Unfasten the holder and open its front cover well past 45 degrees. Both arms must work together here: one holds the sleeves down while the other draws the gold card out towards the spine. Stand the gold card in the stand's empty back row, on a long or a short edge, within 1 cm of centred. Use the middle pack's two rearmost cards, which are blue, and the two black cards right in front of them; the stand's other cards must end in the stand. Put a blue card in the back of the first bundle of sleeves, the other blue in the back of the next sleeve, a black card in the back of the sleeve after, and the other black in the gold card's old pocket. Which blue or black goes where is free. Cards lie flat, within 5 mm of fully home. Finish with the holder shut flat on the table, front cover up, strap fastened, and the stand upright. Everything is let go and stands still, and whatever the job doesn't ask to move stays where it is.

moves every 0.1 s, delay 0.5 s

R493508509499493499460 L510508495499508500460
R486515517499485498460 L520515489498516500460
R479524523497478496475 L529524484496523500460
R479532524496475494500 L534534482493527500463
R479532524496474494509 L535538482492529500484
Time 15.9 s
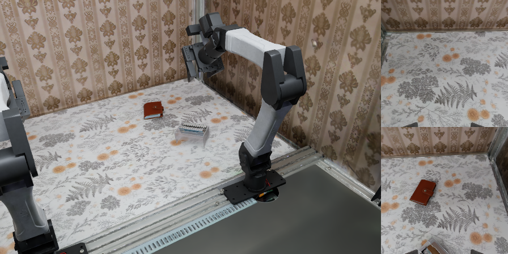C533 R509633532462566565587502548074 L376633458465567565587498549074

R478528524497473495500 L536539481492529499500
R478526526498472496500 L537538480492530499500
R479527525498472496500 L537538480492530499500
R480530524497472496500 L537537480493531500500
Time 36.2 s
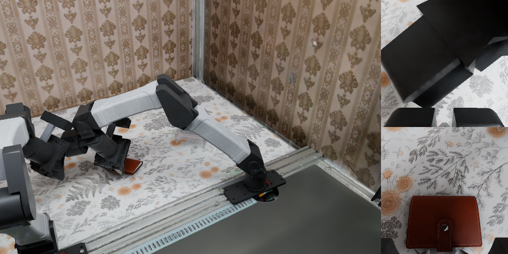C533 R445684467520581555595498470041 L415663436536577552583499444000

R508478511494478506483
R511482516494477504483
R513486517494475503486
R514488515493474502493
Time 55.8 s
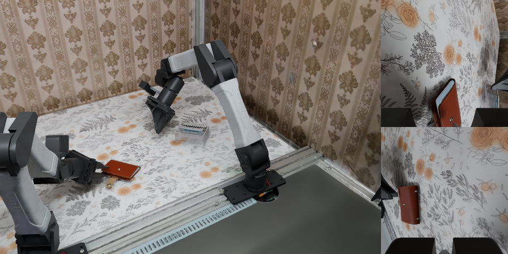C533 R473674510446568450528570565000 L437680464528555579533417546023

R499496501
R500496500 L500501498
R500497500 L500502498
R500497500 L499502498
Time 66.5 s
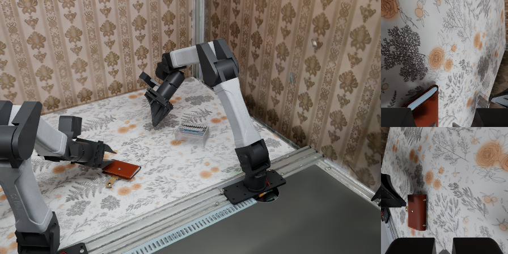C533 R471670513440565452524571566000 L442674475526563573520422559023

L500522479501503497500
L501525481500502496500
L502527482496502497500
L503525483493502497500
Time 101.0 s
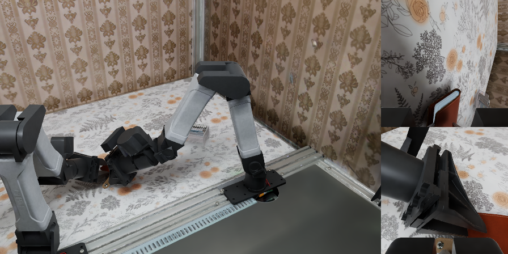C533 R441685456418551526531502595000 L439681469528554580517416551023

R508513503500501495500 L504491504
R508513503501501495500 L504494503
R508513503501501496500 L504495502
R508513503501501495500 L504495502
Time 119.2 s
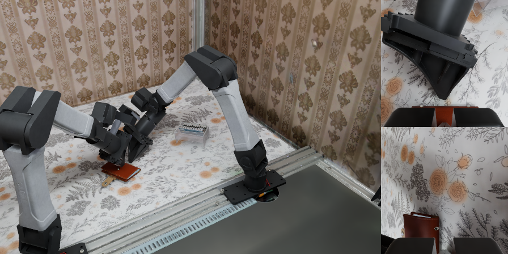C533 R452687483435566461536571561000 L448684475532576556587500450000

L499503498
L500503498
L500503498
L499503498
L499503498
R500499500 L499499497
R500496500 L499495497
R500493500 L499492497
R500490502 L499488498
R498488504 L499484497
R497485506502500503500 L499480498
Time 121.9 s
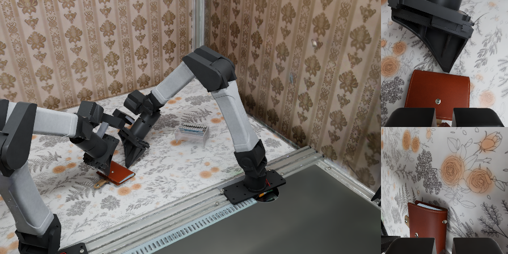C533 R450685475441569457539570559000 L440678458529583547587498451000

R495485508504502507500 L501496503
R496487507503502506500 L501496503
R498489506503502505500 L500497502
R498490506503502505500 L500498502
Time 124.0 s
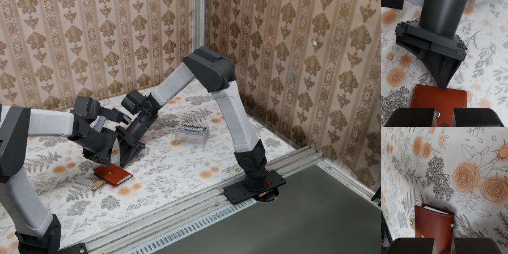C533 R447684474437565458536572559000 L441673461532578554587499450000

R502500506
R502500506
R502500506
R502500505
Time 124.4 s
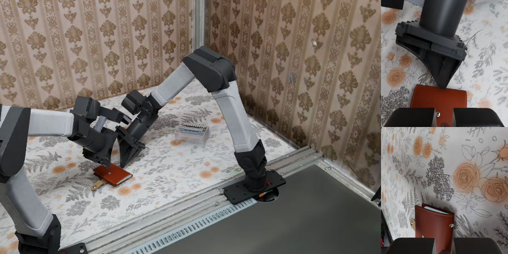C533 R447684474437565458535572559000 L441673461532578554587499450000

R502500504
R501499502
R500498501
R500497500
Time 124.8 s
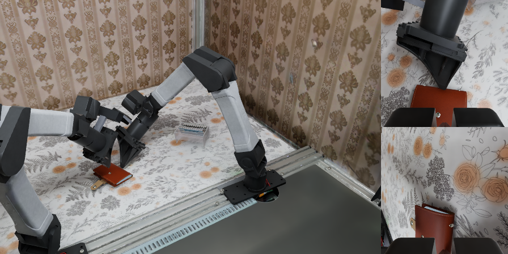C533 R447684474437565458535572559000 L441673461532578554587499450000

R500497500
R499496500
R499496500
R499496500
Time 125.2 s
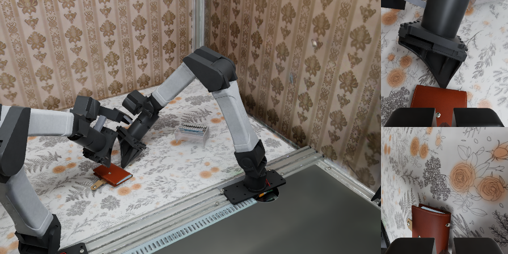C533 R447685474437566460537571560000 L441672461532578554587499450000

R499496500
R499496500
R501494503 L498501500497495495524
R503491506 L496502499495490490524
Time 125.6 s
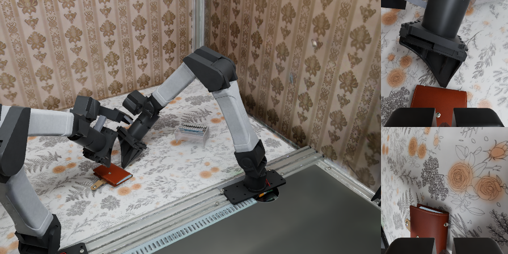C533 R448685475437567461537570561000 L441672461532578554587499450000

R505488509 L496502499493486485518
R504485513 L498504497491485482500
R505477518500502504500 L500505496490484481500
R507471521500503505500 L501506495490484480500
R508467524500504507500 L501508493489485480500
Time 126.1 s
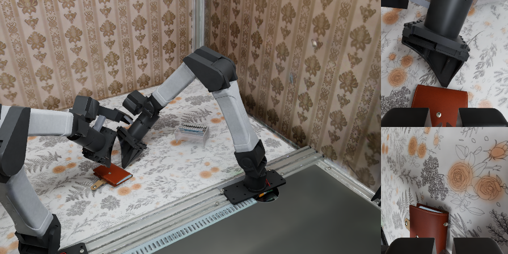C533 R448685475438568461537570561000 L440672461532577555588497453016

R510466525501505507500 L501511491488485480500
R516471524500504507500 L501514489487485480500
R522475523499504506500 L502517488486485479500
R528481523498504505500 L501521485484485479500
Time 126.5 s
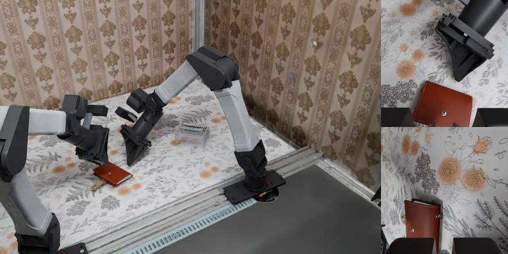C533 R453684478439570462541569560000 L437671462534575557593481469024

R530484523498504504500 L502522484484485479500
R530485523499503505500 L502520485484485479500
R528485522499502506500 L502519485485485479500
R519487515499501506500 L504518486487489484500
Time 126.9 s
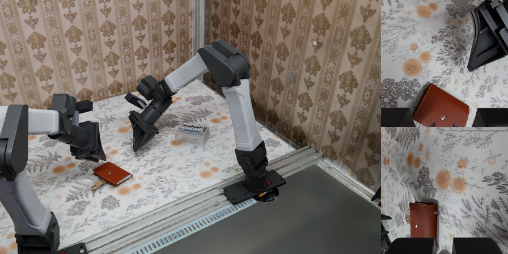C533 R458676487434568469542568560000 L435669464538571560592463486024

R507489506499499506500 L504519485486489483500
R500491498499498505500 L503519486486488482500
R498492496498498505500 L500519486485486480500
R498492496498498504500 L501519485484485479500
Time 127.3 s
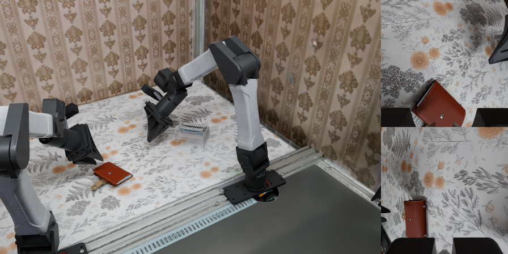C533 R469673496432568474547568556000 L433670464541568561584446505024

R497492497497499504500 L502518485485485478500
R497492497497499504500 L502518485485485478500
R498492498498499503500 L503519485484485477500
R498494500 L504519486484485477500
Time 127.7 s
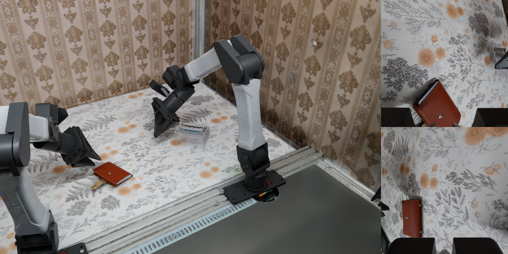C533 R472672499431568475546568556000 L431671464543566562573434519024

R498495501 L506522487488489481500
R498497503 L508525487491494486500
R499497503 L509527487493498490500
R499498503 L508527486493500492500
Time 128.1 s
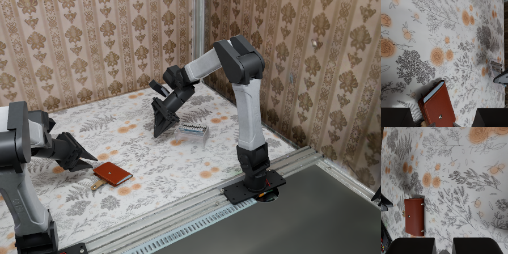C533 R472672499430566474545570556000 L429671463544563564558426533024

R499498503 L508525486494500493500
R498498503 L507522486494500494500
R498498503 L508521486494500495500
R499498502 L507521486493500496500
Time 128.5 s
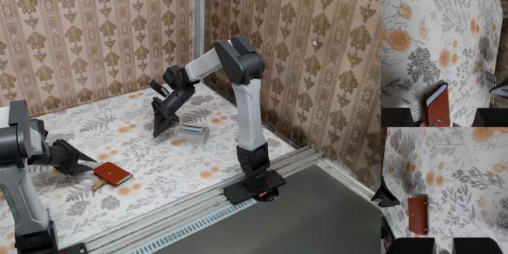C533 R472671498429565472543571555000 L428674464546558567540419543024

L507522486493501496500
L508522486493501496500
L508520486494501496500
L508517485494501497500
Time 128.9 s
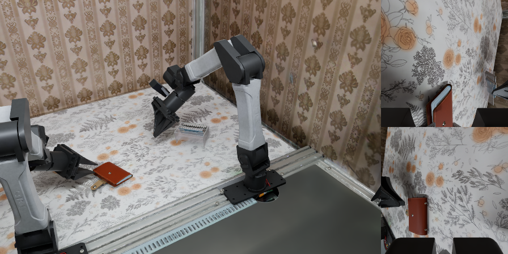C533 R472670498429565472543571555000 L429677464547556568537417542024

L507516485493501497500
L507515485493501497500
L507515486494501497500
L507515486494501497500
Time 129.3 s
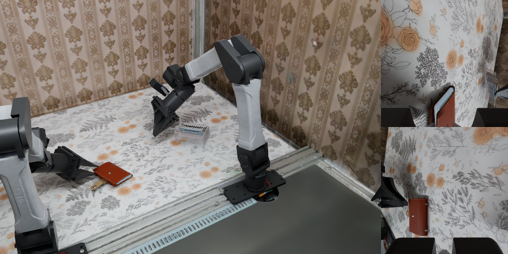C533 R472670498429565473543571556000 L429679465547556568536417543024

L507513487494501497500
L504507493497500498500
L502502497
hold
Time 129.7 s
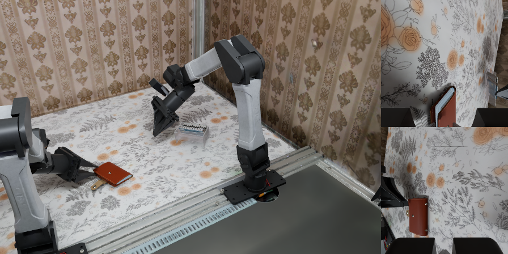C533 R472670498429565473543571556000 L429680464548556568536417543024

hold
hold
hold
L501500503
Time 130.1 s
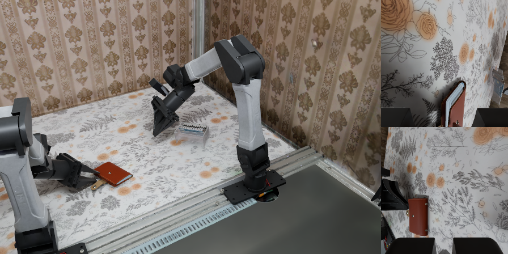C533 R472670498429565473543571556000 L430683461549558565535419547024

L503500505
L505500506
L505499508
L504499510
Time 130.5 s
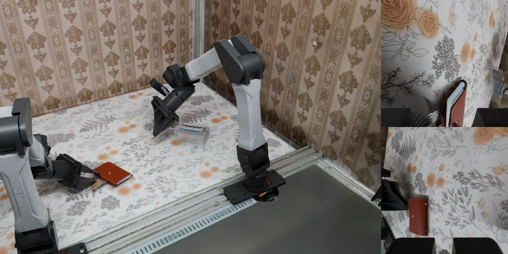C533 R472670498429565473543571556000 L430683461549558565534419547024

L503499512
L503498513
L502496515
L500495515502499503500
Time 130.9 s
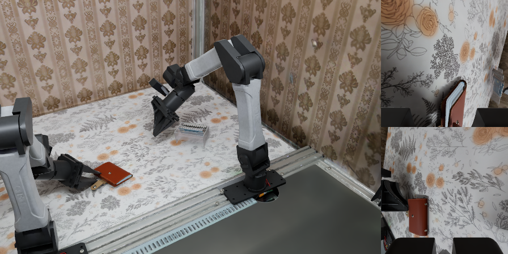C533 R472670498429565473543571556000 L432684461550558564533418547024

L498495514502499503500
L497494513502499503500
L496493513502499503500
L496491513502499503500
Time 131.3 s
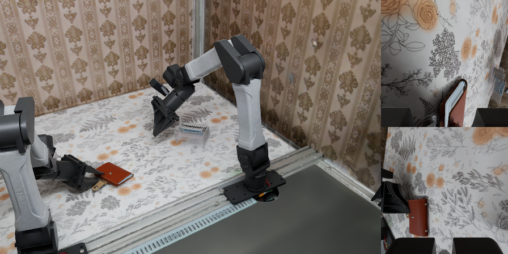C533 R472670498429565473543571556000 L434684462551558563533419548024

L497490512502499503500
L497489512503499503500
L497488512504499503500
L497487513504499503500
